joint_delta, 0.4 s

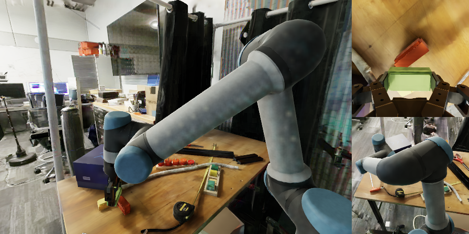R joints -314 -108 -107 -46 86 175, 518 318 64, 17 6 -98, -77 63 -9, 60. Camera 16 471 461, 73 -64 -24, -66 -75 -1

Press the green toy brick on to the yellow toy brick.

R541498468585389925460
